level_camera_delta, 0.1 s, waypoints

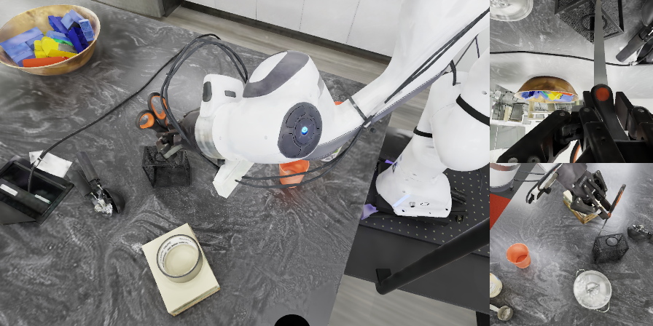R -157 499 394, -66 60 46, -57 2 -82, 28. Camera 737, 0 84 54, 100 0 0

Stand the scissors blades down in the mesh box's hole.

R477483516504501508472
